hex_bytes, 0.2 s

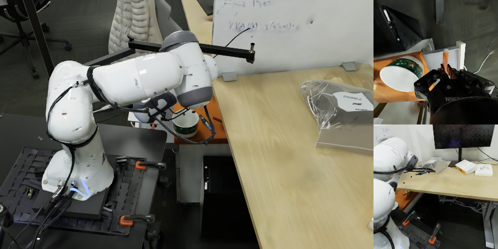R -148 1183 1176, 9 98 18, -98 5 19, 15. Camera 1001, 0 71 70, 100 0 0

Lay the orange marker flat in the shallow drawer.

7F87FD801800800800FFF
